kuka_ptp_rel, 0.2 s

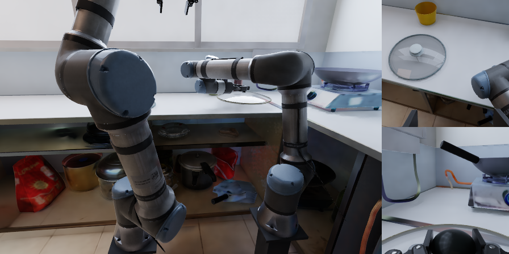R joints -51 -101 -81 -163 20 166, 564 -311 756, 34 -94 -8, -94 -35 1, 50. L joints -131 -76 -41 -128 122 -49, 208 110 1073, 62 17 -77, 26 -97 0, 88. Camera -554 122 935, 93 -9 -35, -10 -100 0

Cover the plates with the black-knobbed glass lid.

R: PTP_REL {A1 1.59, A2 1.89, A3 -1.79, A4 0.76, A5 0.27, A6 -0.97}
R: GRIP(9.8)
L: GRIP(87.5)
